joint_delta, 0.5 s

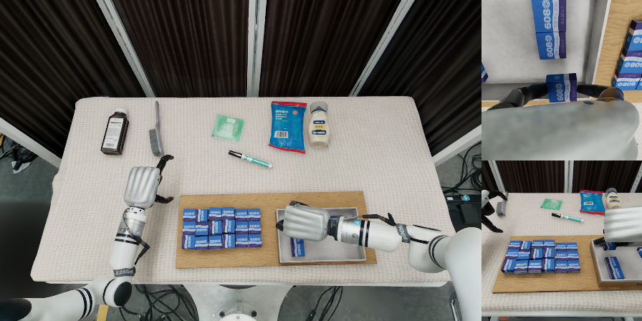R joints 59 -84 -24 -64 -113 70 -16, 366 -149 71, 25 4 -97, -3 100 3, 32, tips -3 97 119, -14 128 140, -19 78 87, -34 80 74, -52 78 70. L joints -30 -105 -13 -66 72 71 21, 480 196 90, 41 -56 -72, 85 -4 52, 105, tips 9 67 142, 20 161 140, 24 79 86, 38 78 74, 53 77 64. Camera 198 -2 873, 40 0 -92, 1 -100 0

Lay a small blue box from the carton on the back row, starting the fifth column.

R573387587531574432504478t500500500l500500500 L500500500500500500500501t500500500l500500500
